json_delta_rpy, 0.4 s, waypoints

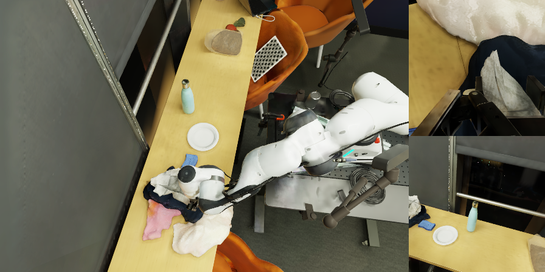R 619 330 69, -10 3 -99, 26 97 1, 55. Camera 520 635 1394, 9 -44 -89, -99 -17 -1

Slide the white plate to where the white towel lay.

{"arm": {"position": {"x": 3.6, "y": -2.4, "z": 5.9}, "rotation": {"roll": -0.5, "pitch": 0.1, "yaw": -1.5}, "grip": 0.90}}
